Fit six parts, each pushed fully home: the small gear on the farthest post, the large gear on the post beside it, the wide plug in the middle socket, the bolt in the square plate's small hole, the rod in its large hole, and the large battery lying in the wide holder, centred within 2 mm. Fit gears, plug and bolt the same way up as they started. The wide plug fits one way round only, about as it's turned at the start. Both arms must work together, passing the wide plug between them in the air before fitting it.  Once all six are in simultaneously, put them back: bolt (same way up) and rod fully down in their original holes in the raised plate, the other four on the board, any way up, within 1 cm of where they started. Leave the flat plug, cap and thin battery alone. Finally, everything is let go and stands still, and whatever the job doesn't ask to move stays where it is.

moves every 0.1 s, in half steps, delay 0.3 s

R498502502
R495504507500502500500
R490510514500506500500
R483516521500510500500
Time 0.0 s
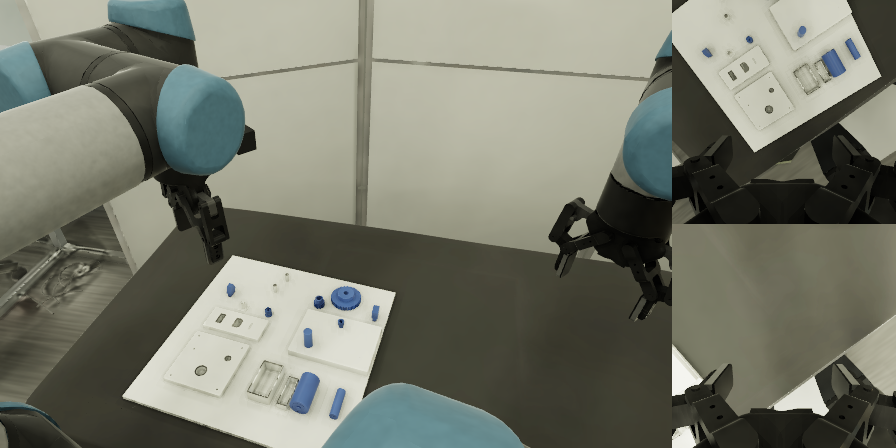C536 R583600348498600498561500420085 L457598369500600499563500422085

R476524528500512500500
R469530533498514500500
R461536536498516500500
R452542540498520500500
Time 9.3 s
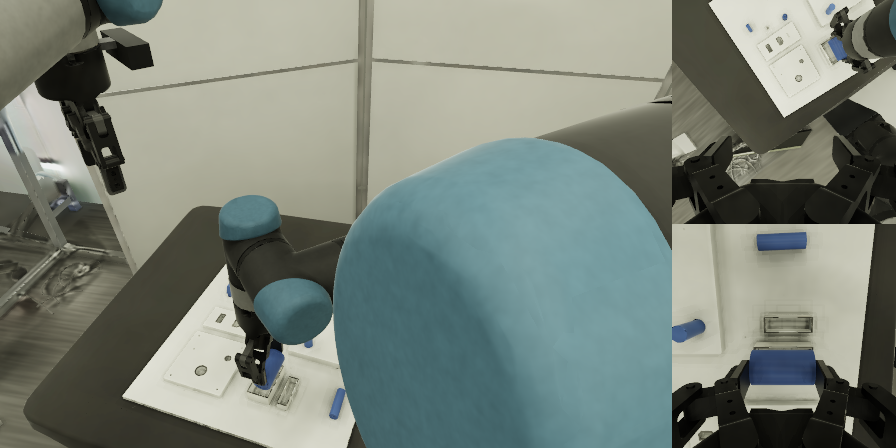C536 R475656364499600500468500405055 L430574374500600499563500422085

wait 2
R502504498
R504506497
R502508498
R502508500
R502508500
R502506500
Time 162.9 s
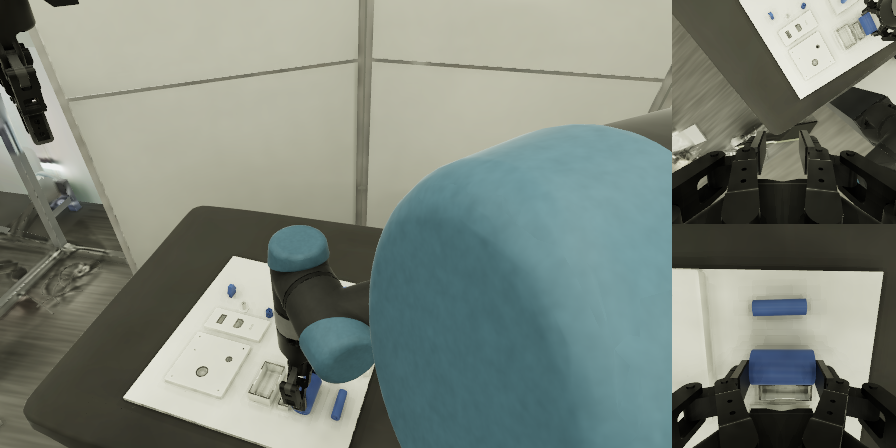C536 R491664358500600500470500405055 L412559377499600499563500422030

R500500500500500500522
R500500500500500500522
R500500500500500500522
R500498500500500500515
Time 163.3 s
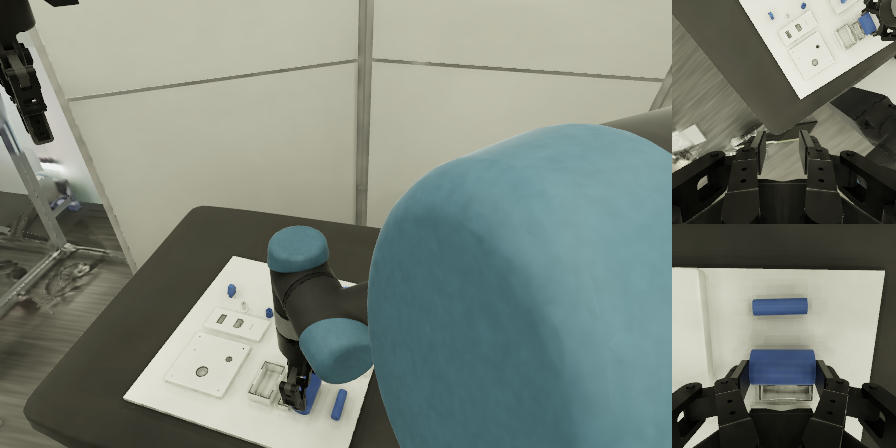C536 R491664358500600500469500405055 L412559377499600499563500422030

R500490500
R500484500
R498454500
R498430502
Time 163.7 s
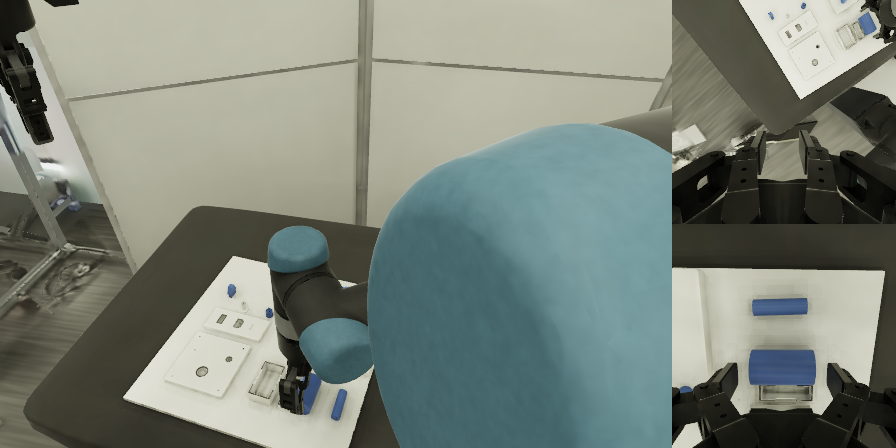C536 R491664358500600499469499405077 L412559377499600499563500422030

R499410504500500500508
R499410504500500500508
R499440504502500502507
R499470504
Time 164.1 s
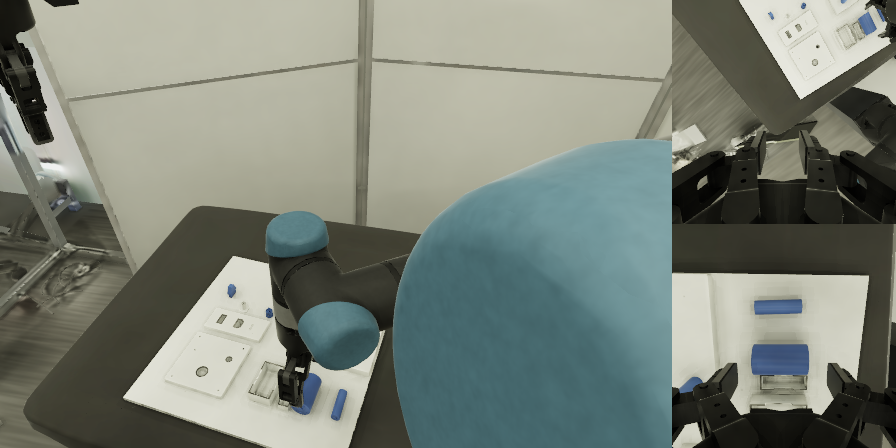C536 R491656357500600499469499405078 L412559377499600499563500422030

R499492504
R498492502
R498492502
R498496502
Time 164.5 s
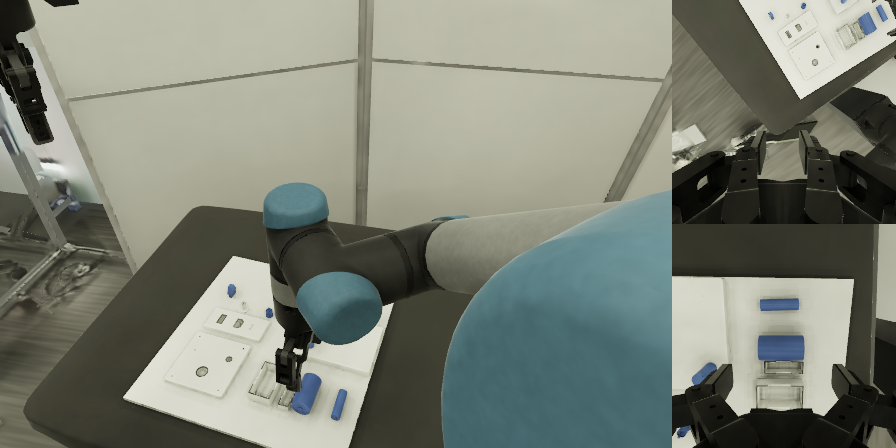C536 R491648358500600499470499405085 L412559377499600499563500422030

hold
hold
hold
hold
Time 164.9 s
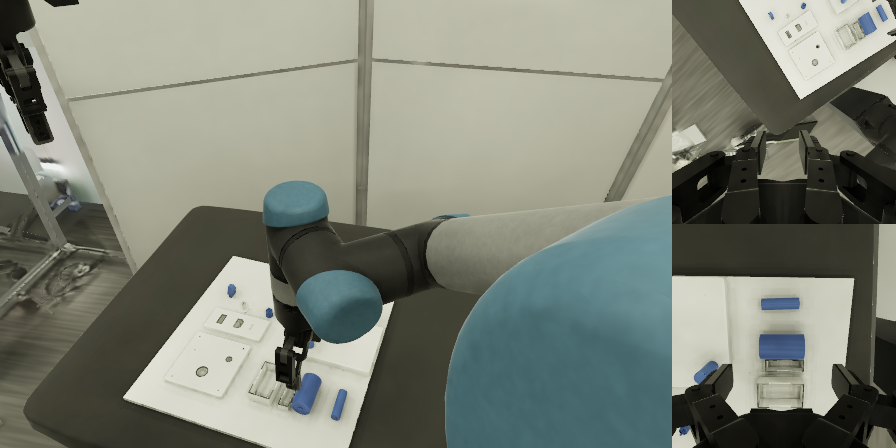C536 R491647358500600500469499405085 L412559377499600499563500422030

hold
hold
hold
hold
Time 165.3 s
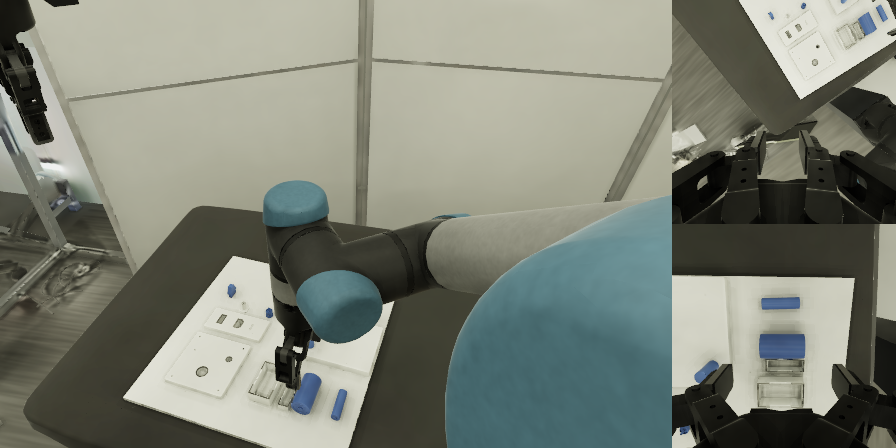C536 R491647358500600500469500405085 L412559377499600499563500422030

hold
hold
hold
hold
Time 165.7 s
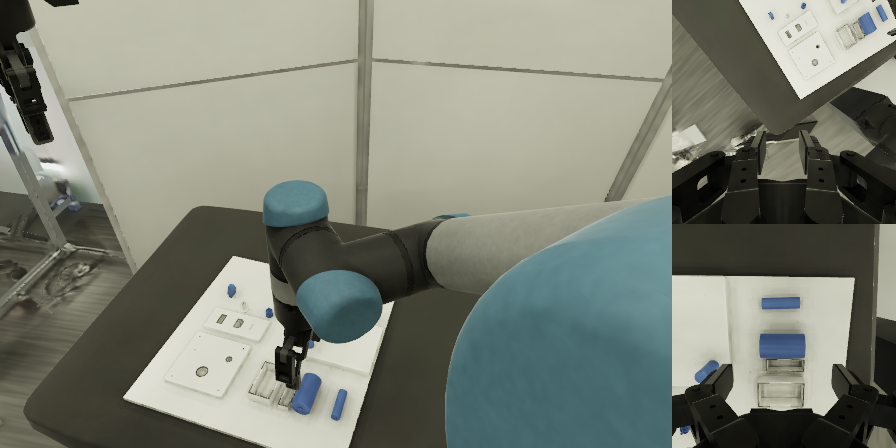C536 R491647358500600500469500405085 L412559377499600499563500422030

hold
hold
